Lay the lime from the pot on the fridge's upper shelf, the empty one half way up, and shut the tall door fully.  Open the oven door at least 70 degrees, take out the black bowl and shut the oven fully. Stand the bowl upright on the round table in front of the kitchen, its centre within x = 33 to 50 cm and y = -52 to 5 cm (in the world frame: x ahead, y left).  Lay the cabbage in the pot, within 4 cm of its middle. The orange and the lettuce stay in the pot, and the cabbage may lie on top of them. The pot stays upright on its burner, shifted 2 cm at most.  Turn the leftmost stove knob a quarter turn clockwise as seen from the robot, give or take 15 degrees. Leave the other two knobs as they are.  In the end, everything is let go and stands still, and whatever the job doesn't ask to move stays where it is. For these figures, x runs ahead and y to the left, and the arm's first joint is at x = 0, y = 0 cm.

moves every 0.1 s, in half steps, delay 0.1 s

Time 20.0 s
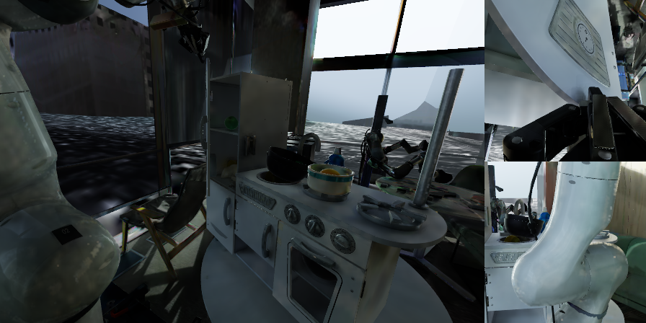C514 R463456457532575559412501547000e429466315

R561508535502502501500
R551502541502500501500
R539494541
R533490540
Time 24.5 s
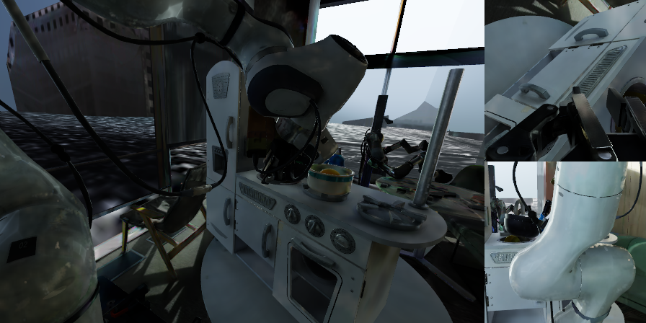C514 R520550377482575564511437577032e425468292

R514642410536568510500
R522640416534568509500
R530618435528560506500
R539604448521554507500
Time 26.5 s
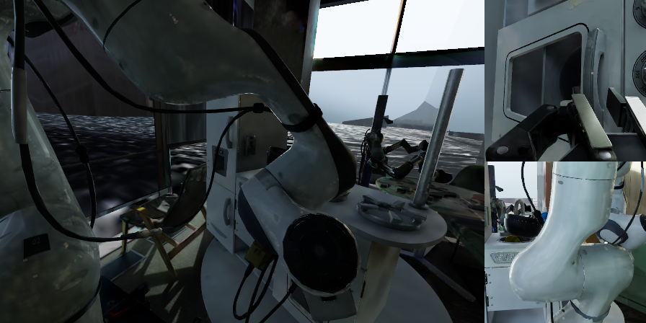C514 R546585356531561573552425540032e442467299

R500494500
hold
hold
hold
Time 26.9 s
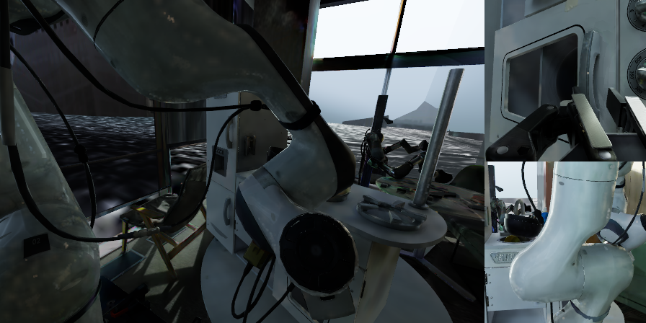C514 R546584356531560574552424539032e441467298

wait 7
R505512512
R509522525
R513526532
R517528532
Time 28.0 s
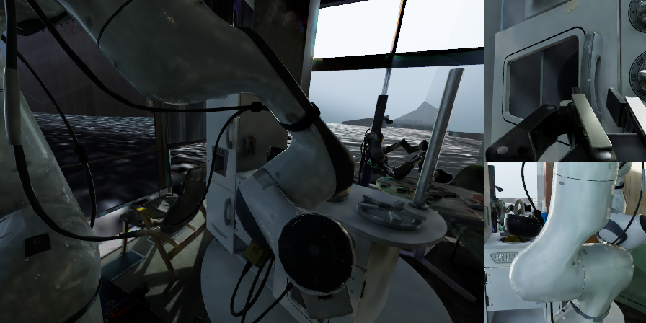C514 R546585357531560574554425539032e442467299

R523526528
R527522526498498495500
R525516520499498493500
R525512518499498493500
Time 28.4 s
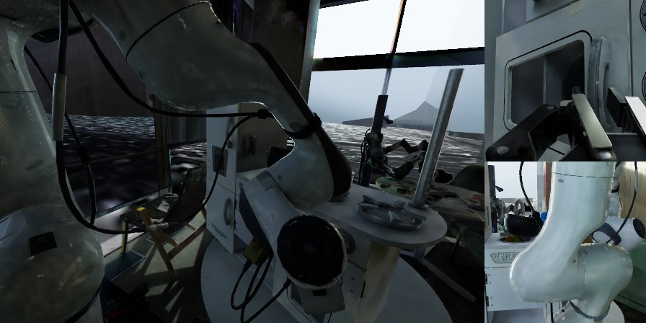C514 R547590361531561573555426539032e446467304

R520504513501496494494
R518500509501496494494
R516496508501496494500
R514496508503496495500
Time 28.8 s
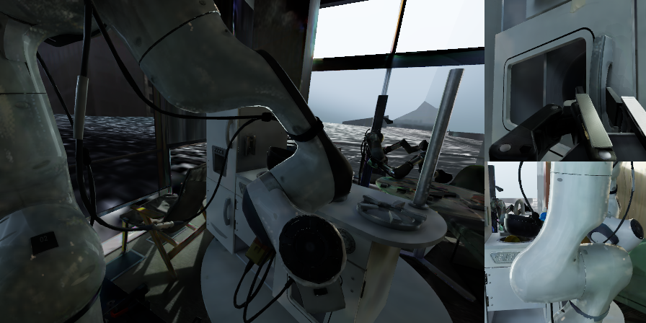C514 R548591362531562572555426540026e448467306

R512498507503496495500
R512496507503496495500
R512498507503498495500
R509498505
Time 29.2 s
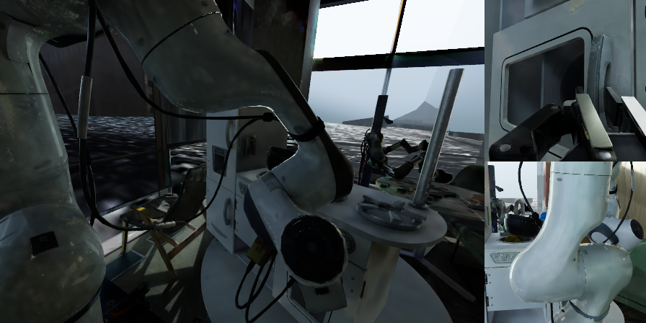C514 R548590362531561573553426540026e448467306

R506500501
hold
R503496499501500498475
R503496499500500500475
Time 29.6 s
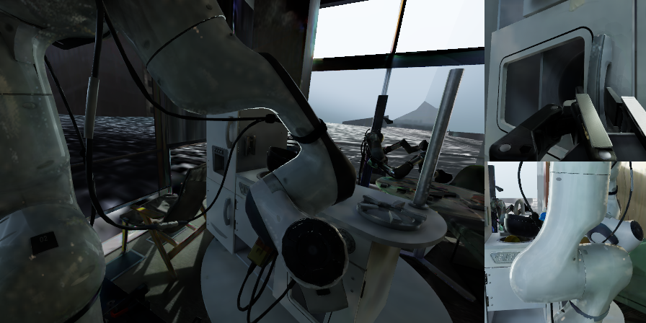C514 R549591363531561573552425540024e449467307

R503496499500500500477
R503496499500500500482
R503496499500500500483
R503496499500500500483
R503496499
R503496499
R503496499
R503496499
R503496499
R503496499
R503496499
R503496499
R503496499
R503496499
R503496499
R503496499
R503496499
R503496499
R503496499
R503496499
